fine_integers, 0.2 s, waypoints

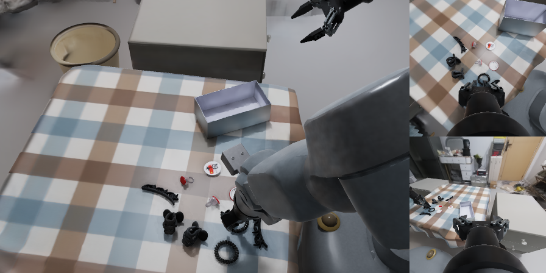R 297 -331 205, 79 19 -58, 24 -97 0, 101. L 401 149 27, 16 -20 -97, -77 -64 1, 25. Camera 404 569 851, 9 -62 -78, -99 -14 0
29729,-33096,20499,-26809,-3226,-13772,10100,40090,14944,2749,27231,-12693,3487,2460

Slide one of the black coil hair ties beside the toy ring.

29729,-33096,20499,-26809,-3226,-13772,10100,40648,14674,1505,27269,-12681,3523,2368
